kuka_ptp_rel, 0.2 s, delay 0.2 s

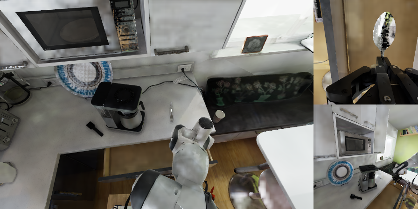R joints -7 3 -22 -141 2 145 52, 416 -239 30, -1 0 -100, 100 10 -1, 7. Camera 110 -3 1000, 55 0 -84, 0 -100 0

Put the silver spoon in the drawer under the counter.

PTP_REL {A1 -2.98, A2 8.68, A3 4.50, A4 1.50, A5 7.77, A6 6.66, A7 -5.68}
GRIP(0.1)
